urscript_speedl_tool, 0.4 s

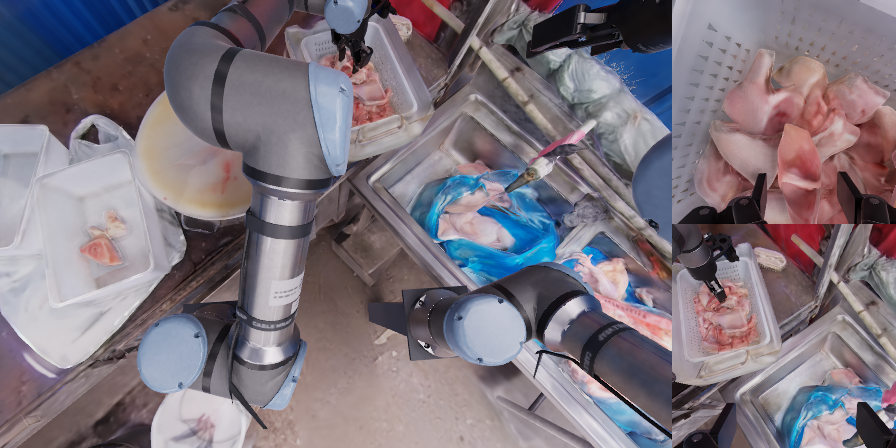R 314 321 330, -3 87 48, 100 0 7, 87. L 65 726 670, 0 100 -1, 67 -1 -75, 55. Camera 804, 4 97 25, 100 -4 0

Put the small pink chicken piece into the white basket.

speedl(in_tool([0.000, 0.000, 0.000, 0.00, 0.00, 0.00]), a=5) # right
rq_move(1) # right
speedl(in_tool([-0.065, -0.002, -0.189, -0.01, 0.00, 0.00]), a=5) # left
rq_move(0) # left
